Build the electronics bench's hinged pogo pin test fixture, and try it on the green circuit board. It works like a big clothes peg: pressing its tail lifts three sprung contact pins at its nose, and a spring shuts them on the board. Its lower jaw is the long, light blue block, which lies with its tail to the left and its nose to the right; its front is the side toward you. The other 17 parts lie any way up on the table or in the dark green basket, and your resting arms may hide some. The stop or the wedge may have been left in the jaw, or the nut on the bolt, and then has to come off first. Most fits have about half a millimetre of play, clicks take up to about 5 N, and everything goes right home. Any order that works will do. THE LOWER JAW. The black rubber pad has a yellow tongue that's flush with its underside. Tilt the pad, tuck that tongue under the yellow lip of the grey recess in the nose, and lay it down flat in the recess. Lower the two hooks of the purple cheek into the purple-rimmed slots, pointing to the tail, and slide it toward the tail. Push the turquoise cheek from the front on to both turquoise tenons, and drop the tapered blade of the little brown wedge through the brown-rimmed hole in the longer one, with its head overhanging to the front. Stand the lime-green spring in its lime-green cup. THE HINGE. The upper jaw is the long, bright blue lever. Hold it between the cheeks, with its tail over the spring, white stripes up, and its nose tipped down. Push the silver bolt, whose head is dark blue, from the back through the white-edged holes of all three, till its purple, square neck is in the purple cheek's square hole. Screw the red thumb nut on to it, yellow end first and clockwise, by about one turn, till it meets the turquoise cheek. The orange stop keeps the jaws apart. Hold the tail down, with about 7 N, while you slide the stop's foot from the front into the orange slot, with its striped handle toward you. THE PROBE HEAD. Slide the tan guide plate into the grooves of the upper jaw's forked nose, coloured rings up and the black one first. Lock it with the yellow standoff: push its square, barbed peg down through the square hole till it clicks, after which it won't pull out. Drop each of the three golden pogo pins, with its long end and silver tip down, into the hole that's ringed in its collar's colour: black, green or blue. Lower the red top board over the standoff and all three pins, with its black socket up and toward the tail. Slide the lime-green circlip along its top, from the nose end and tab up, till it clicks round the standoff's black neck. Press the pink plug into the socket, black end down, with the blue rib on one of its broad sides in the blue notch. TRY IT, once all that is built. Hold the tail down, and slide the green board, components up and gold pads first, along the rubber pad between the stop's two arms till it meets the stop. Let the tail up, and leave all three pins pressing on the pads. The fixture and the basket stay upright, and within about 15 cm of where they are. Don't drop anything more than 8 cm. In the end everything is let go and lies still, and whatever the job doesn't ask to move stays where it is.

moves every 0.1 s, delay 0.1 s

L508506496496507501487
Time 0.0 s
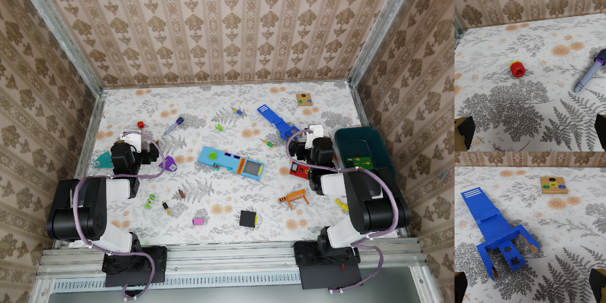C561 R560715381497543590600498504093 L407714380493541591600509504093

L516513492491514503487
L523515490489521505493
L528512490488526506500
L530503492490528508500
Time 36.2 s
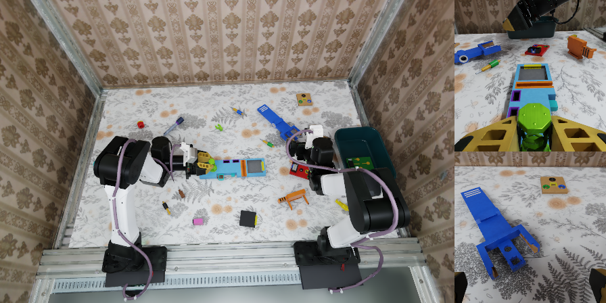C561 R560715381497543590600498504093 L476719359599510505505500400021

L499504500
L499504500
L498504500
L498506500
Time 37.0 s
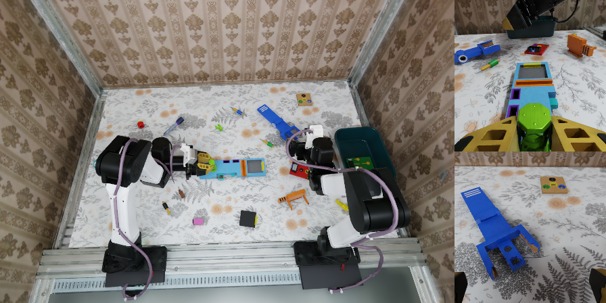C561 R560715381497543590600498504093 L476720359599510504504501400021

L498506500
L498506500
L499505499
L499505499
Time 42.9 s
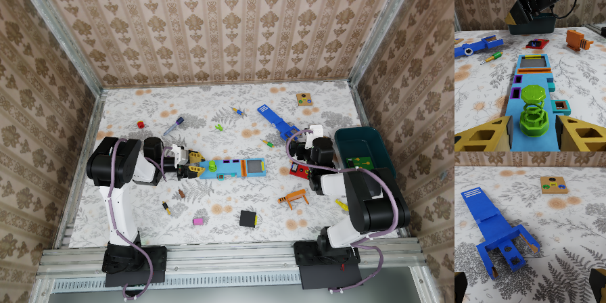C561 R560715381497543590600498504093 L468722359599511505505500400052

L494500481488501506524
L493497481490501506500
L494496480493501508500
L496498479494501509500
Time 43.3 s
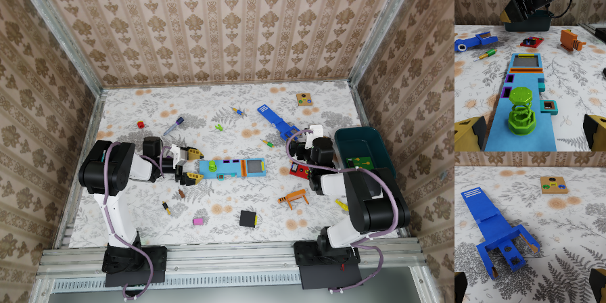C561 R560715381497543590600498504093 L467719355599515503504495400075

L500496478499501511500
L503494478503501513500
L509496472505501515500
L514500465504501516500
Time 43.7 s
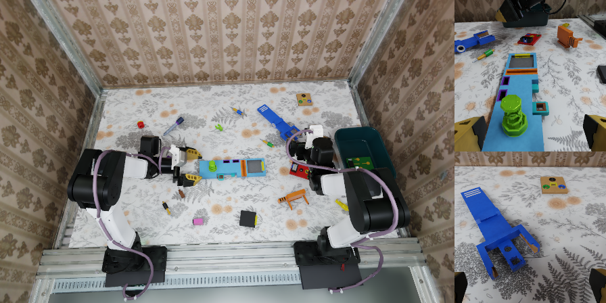C561 R560715381497543590600498504093 L468713351597525505504506400075

L519509456501501515500
L520515454498501515500
L518517459496500513500
L519516464496499511500
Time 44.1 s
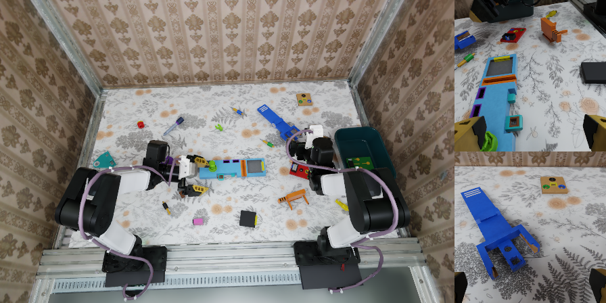C561 R560715381497543590600498504093 L475713339594535501498510400075

L520516465497499510500
L518514469497499508500
L519514471497499507500
L519515473498499507500
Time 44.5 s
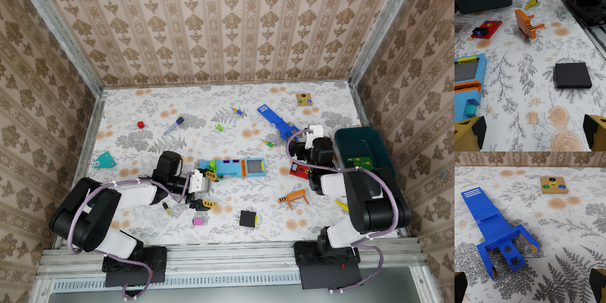C561 R560715381497543590600498504093 L482716328591541497493508401075

L516514477498500506500
L512515480497500505500
L509516483497499505500
L508519481496500506500
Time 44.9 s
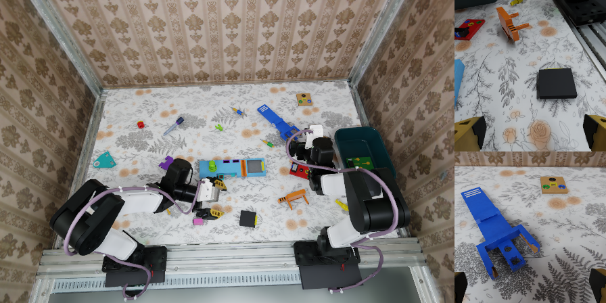C561 R560715381497543590600498504093 L487718321590544493489507401075

L504519484495500506500
L503521489496499506500
L503521491496498506500
L504521490497499506500
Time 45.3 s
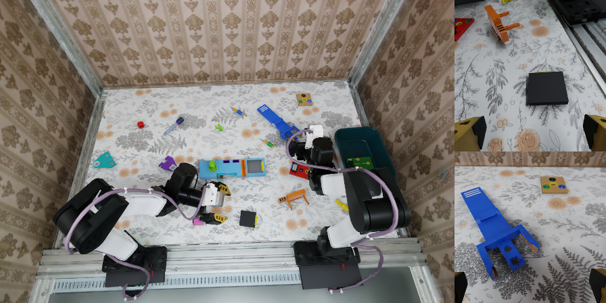C561 R560715381497543590600498504093 L490721318588546491487505401075

L501517492497499505500
L500516493497499504500
L500516492497499504500
L501518490496499505500
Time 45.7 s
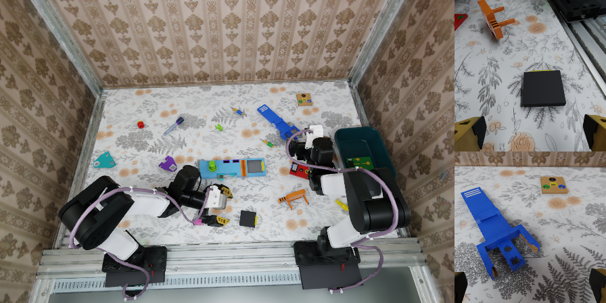C561 R560715381497543590600498504093 L492723317588547490486504401075

L501518489496500505500
L500517490496499505500
L499515492497499505500
L498513494498499504500
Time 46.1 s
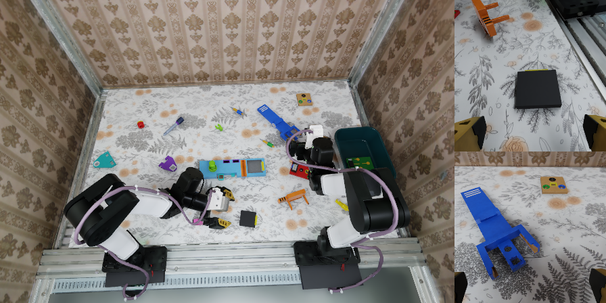C561 R560715381497543590600498504093 L493724315587548488485503401075

L497512495498499504500
L497512495498498504500
L497512495498498504500
L497512495498499504500
L496511495498499503500
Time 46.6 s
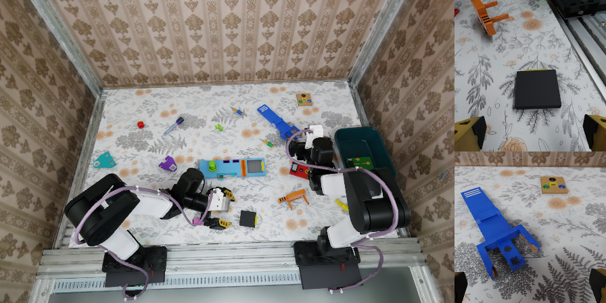C561 R560715381497543590600498504093 L493725315586549489486502401075

L497508497498499502500
L498504498
hold
hold
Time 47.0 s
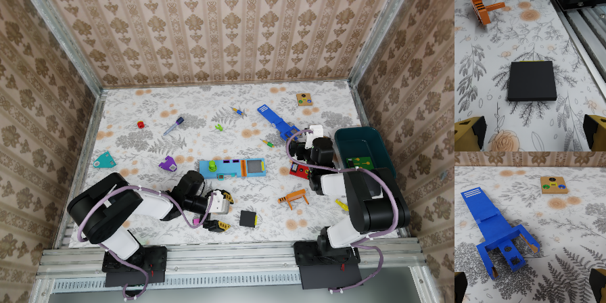C561 R560715381497543590600498504093 L492727314586551489487500401075

hold
hold
L510501503502499498500
L520502506504498497500
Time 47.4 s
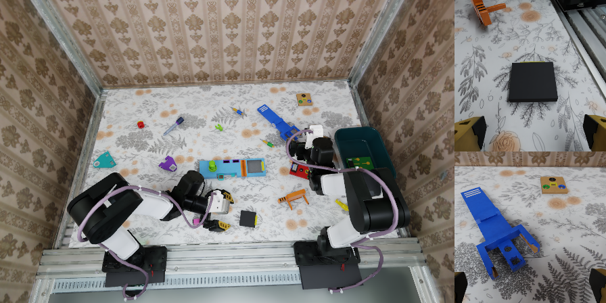C561 R560715381497543590600498504093 L492727314586550489487501401075

L519501506503498497500
L521500507503498497500
L522497508502499496500
L522499506502500497500
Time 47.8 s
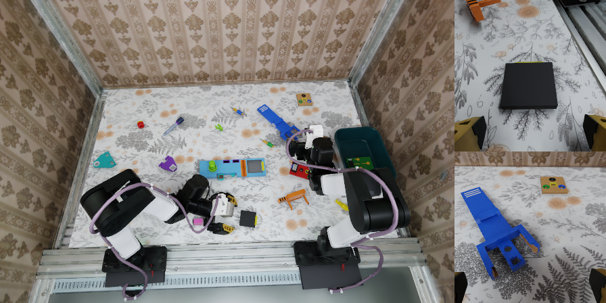C561 R560715381497543590600498504093 L496731313585551488487500401075

L519499505
L517498505502499498500
L516498505
L515497506501499498500
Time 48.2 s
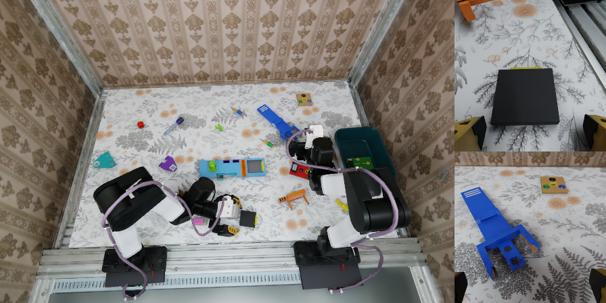C561 R560715381497543590600498504093 L500734311585551487486499401075

L514497506
L514498506
L513497505501500498500
L512498505
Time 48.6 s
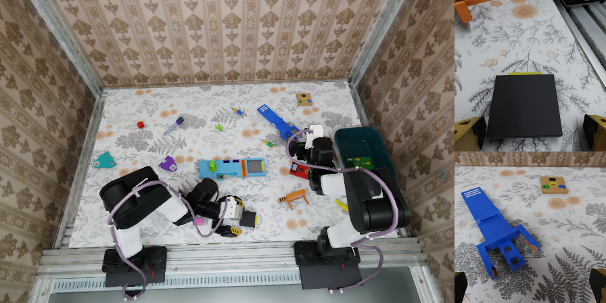C561 R560715381497543590600498504093 L502734311585551487485499401075

L509498505
L507498505
L505498505
L505498505
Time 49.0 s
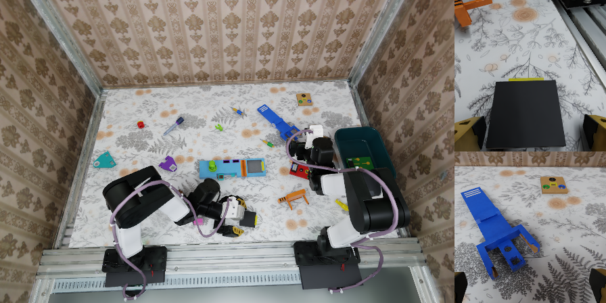C561 R560715381497543590600498504093 L503734312585550487485499401075

L504498504
L503498503
hold
hold
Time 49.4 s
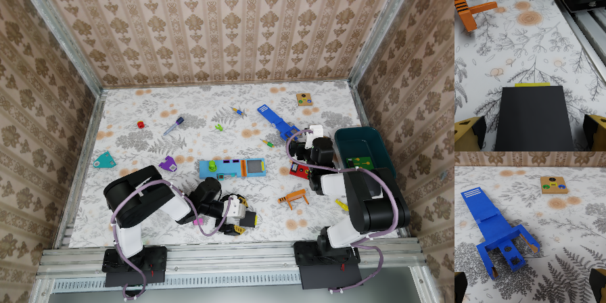C561 R560715381497543590600498504093 L504734313586550488486500401075

hold
hold
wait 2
L499501500500500501463
L499501500500500500463
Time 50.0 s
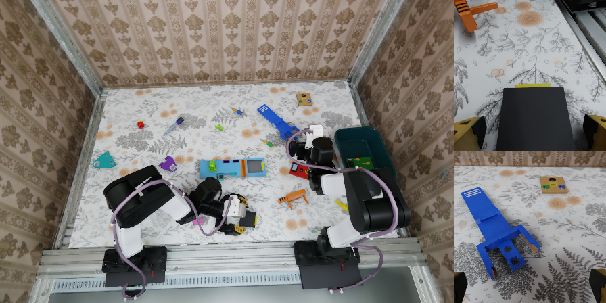C561 R560715381497543590600498504093 L504734313586550488486500401055

L500500500500500500480
L499500499500500500488
L499500499500501500488
L500500499500500500488
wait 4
L492503497497500506490
L485505495494499513490
L485498502495498515490
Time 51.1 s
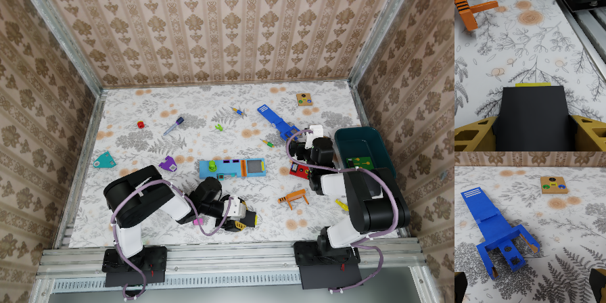C561 R560715381497543590600498504093 L504734313585552487486498401051

L485490508497497515490
L491481520500496512490
L498471530504496508490
L503466540507496505490
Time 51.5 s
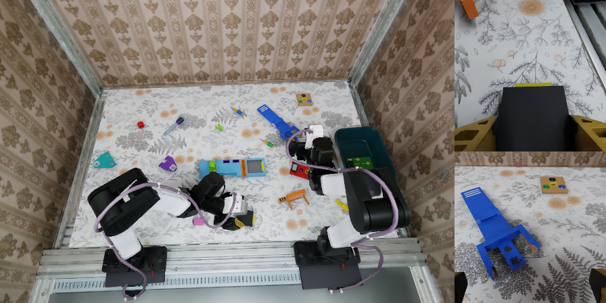C561 R560715381497543590600498504093 L503730316578561488490493401051

L504466542508496504490
L503472539507497504490
L501475537506497504490
L500479535505498504490
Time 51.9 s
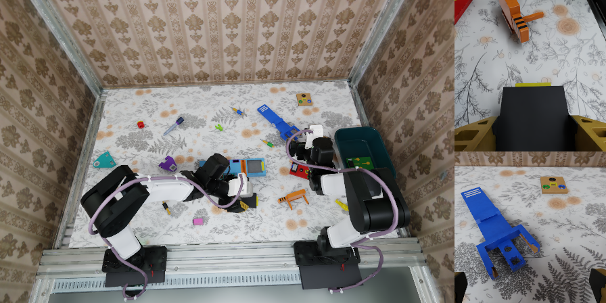C561 R560715381497543590600498504093 L506721328577564495494499400051

L500483535505498505490
L499490534504498506490
L499496533504498507490
L497500533503497507490
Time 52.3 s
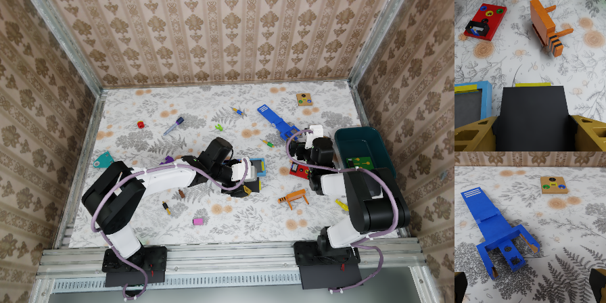C561 R560715381497543590600498504093 L508715339575566500497503400051

L498500534504497507490
L499499536504496507490
L500500537505496507490
L501501538506496506490
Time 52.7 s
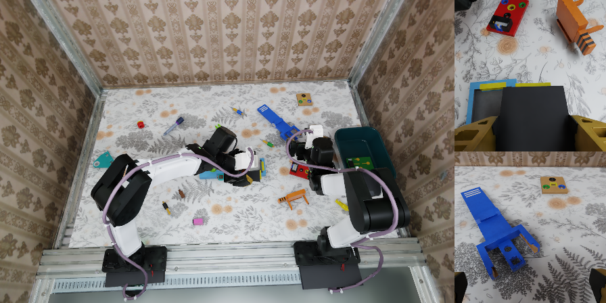C561 R560715381497543590600498504093 L510714349571570505501506400051

L501503538506496505490
L502505534506497503490
L503506530506498502490
L501508522505499501490
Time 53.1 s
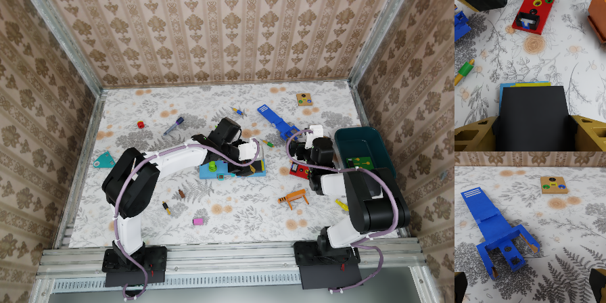C561 R560715381497543590600498504093 L511715357568572510504510401051

L500510517504499501490
L498511513503499500490
L498510512503500500490
L498509511503500499490
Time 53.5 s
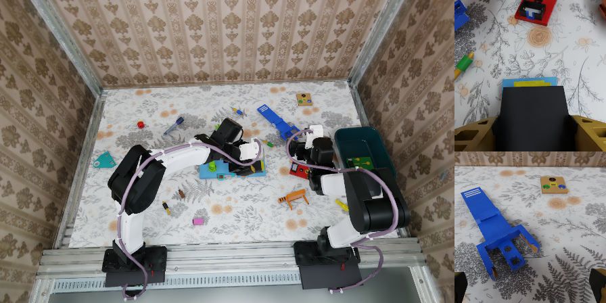C561 R560715381497543590600498504093 L511719358566574510504509401051

L498506511503500499490
L499506510504500499490
L499507510504500499490
L499510509503500499490
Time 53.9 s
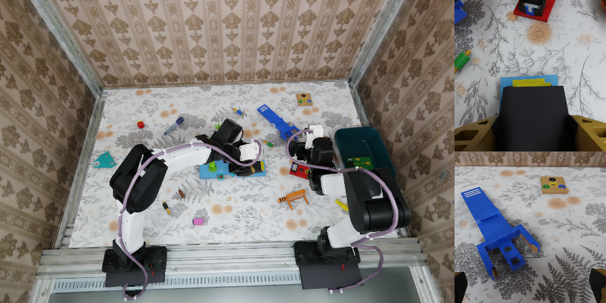C561 R560715381497543590600498504093 L511720359566574510504509401051

L498512507
L497511506
L497509505
L498507506
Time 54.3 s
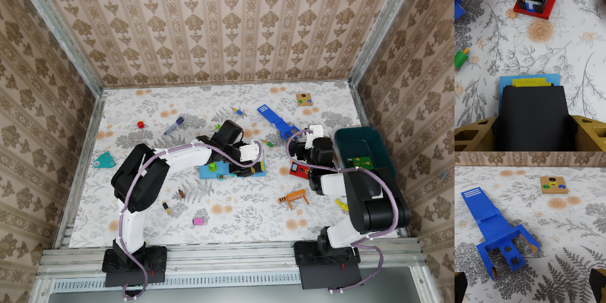C561 R560715381497543590600498504093 L511722359566575510504509401051

L498506506
L498506506
L498506506
L497505506
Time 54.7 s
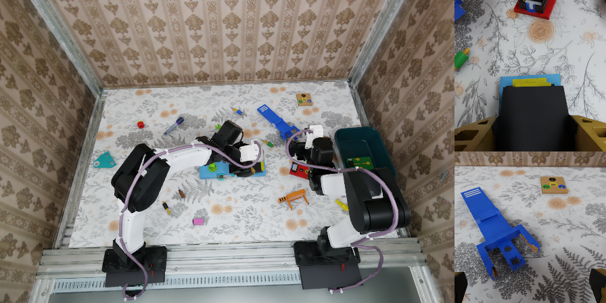C561 R560715381497543590600498504093 L512723359566574510504510401051

L498503505
L498500504
hold
hold
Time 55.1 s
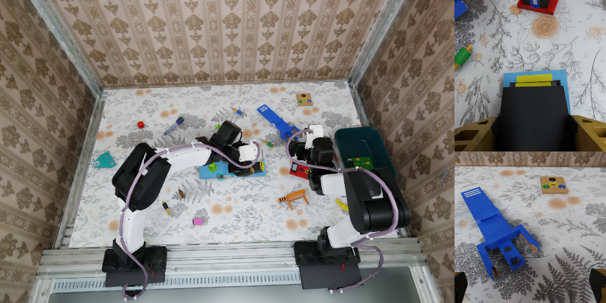C561 R560715381497543590600498504093 L511723360567574512504512401051

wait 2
L500502501
L501503502501499500490
L501504502
L500505502
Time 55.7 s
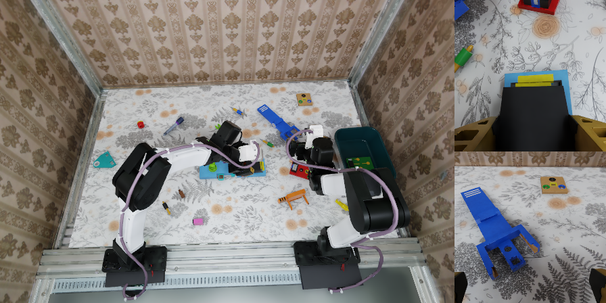C561 R560715381497543590600498504093 L511724361567574512504513401051

L500506501
L499507500
L499506500
L500503501
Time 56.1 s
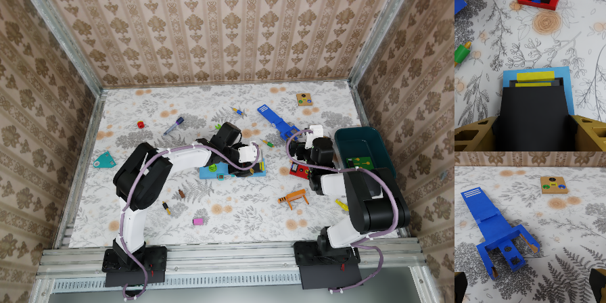C561 R560715381497543590600498504093 L511726360566574512505513401051

L501501501
L501500500
L502500499
L502500497
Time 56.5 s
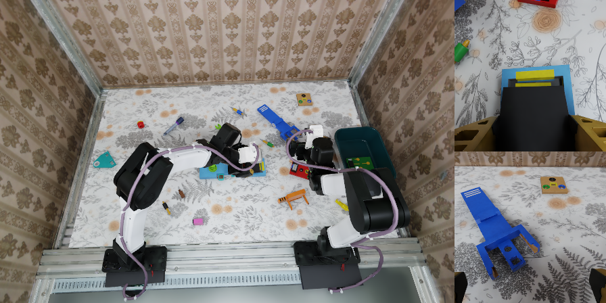C561 R560715381497543590600498504093 L511726360567574513505513401051

L502500496499500500490
L502499495
L502499495
L503499495
L502499495496500500490
L500500493493500500490
L501500495492500500490
L501500496492500500490
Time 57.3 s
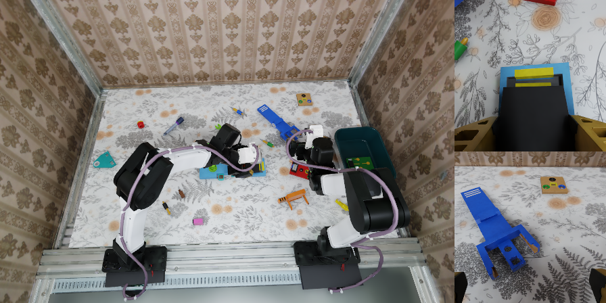C561 R560715381497543590600498504093 L510727360566574512505513401051

L502500496490500500490
L502501496490500501490
L502500498490500501490
L503501499491499501490
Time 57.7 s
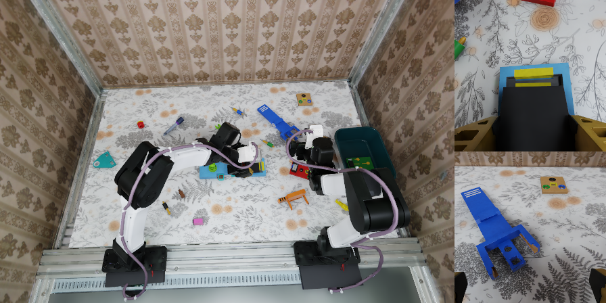C561 R560715381497543590600498504093 L510727361567574509504508400051

L502501499492499500490
L502501499494499500490
L503501499495499501490
L503501499495498501490
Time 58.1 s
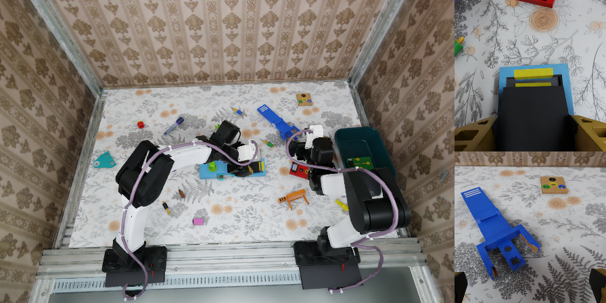C561 R560715381497543590600498504093 L510727361567574507503506400051

L503501499495498501490
L503502498495498501490
L502502498496499501490
L501502498
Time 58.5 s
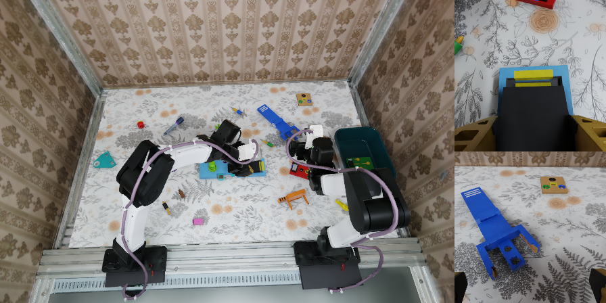C561 R560715381497543590600498504093 L511727361567574505504503400051

L501502499
L501502498
L501502499
L500502499
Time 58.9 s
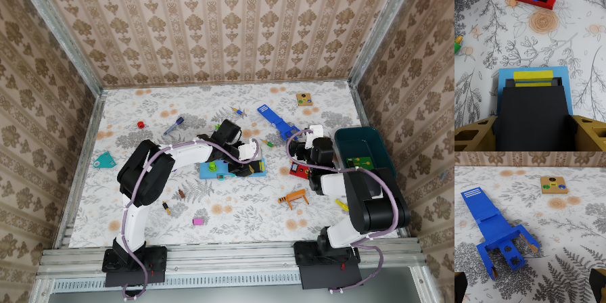C561 R560715381497543590600498504093 L511727361567574504505502400051

L500498499
L500498499
L498496497
L495493497499500502490
L498488503502499501490
L501482509506499500490
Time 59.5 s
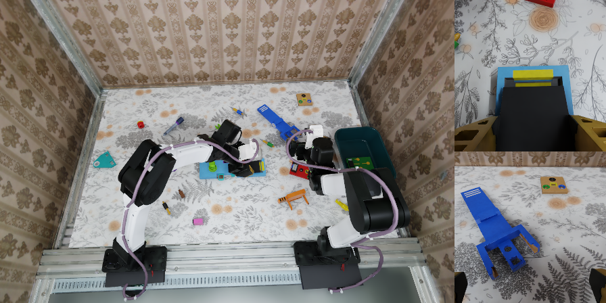C561 R560715381497543590600498504093 L511727361566575504505501400051

L503482508510500499490
L504482507513500498490
L502484503513501499490
L500485500513501499490
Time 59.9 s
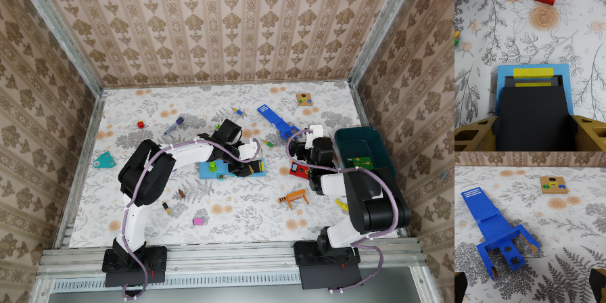C561 R560715381497543590600498504093 L511727361565576505505501400051

L500485500512501498490
L500486501511501498490
L500486501509501498490
L500486501508501499490
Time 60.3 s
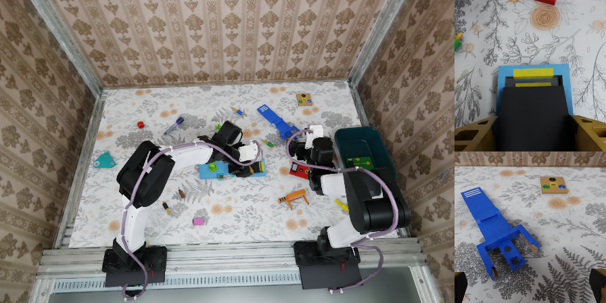C561 R560715381497543590600498504093 L511727360565576508506505400051

L500487502509501498490
L501488503509501498490
L501491503508502498490
L502494503505502498490
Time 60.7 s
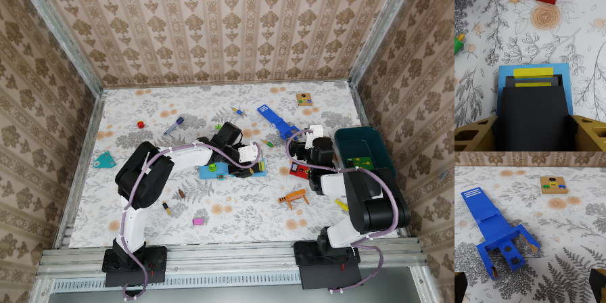C561 R560715381497543590600498504093 L510727360565576510506509401051

L501496503504501498490
L501499502503501498490
L501499502503501498490
L501499502503501499490
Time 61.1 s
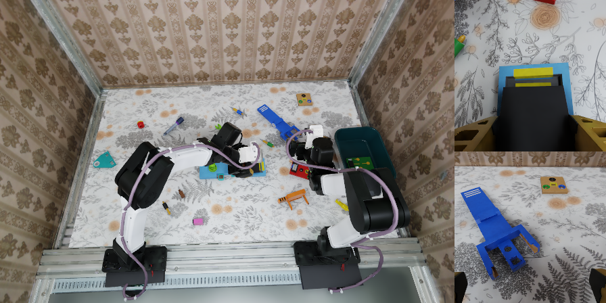C561 R560715381497543590600498504093 L510727360565575511505510401051

L501498501503500499490
L501498501503500499490
L501498500
hold
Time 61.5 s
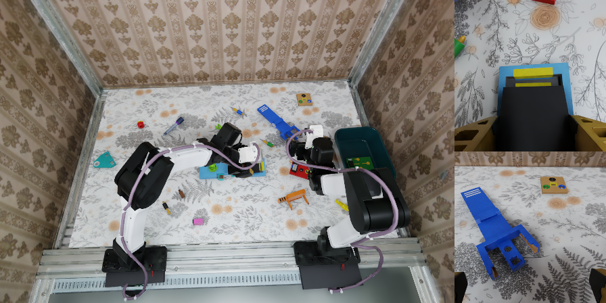C561 R560715381497543590600498504093 L510727360565575511505511401051

L501498498
L501499497
L501499497
L501499498
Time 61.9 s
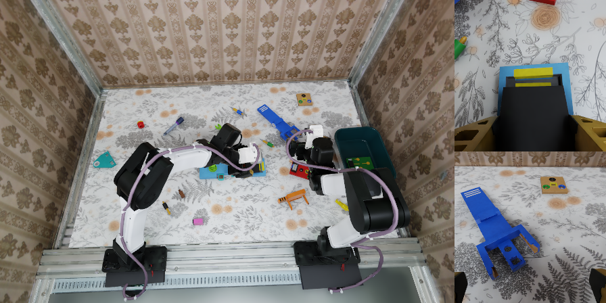C561 R560715381497543590600498504093 L510727360566574512505512401051

L500500497497501500490
L499501495494501500490
L499501497493501500490
L499501498492500500490
L499502499491500500490
L501502498490501500490
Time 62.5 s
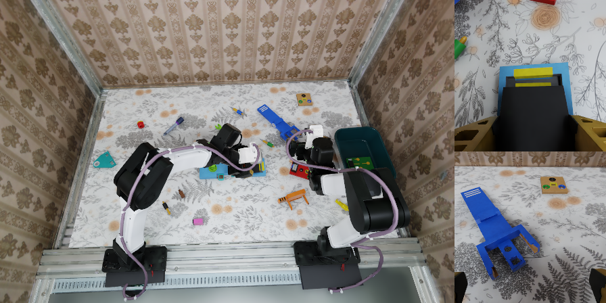C561 R560715381497543590600498504093 L510727360565575512505512401051

L502503499490501499490
L502504501489501498490
L501506500490501499490
L500506499490500499490
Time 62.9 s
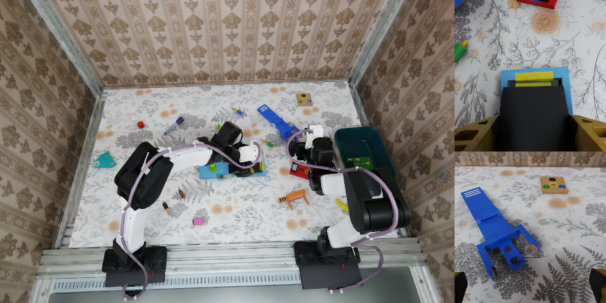C561 R560715381497543590600498504093 L511726361565575510505509401051

L500505498491500499490
L500505498492500499490
L500504498492500498490
L501504498492500498490
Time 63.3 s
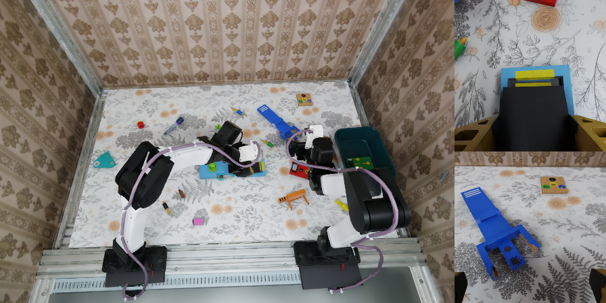C561 R560715381497543590600498504093 L511726361565575509505508400051

L500504499493500499490
L500503499495500499490
L500503499
L500503498
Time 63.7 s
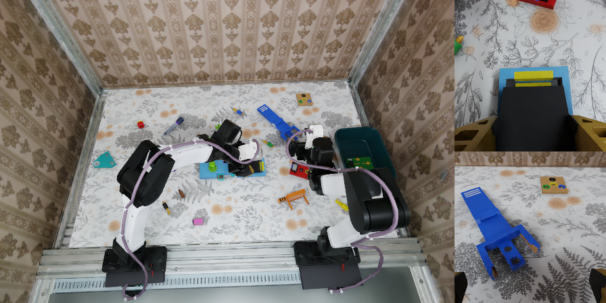C561 R560715381497543590600498504093 L511727360567574505505502400051

L500502499
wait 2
L503500499
L505499500500500499490
L507499499
L509498499501501498490
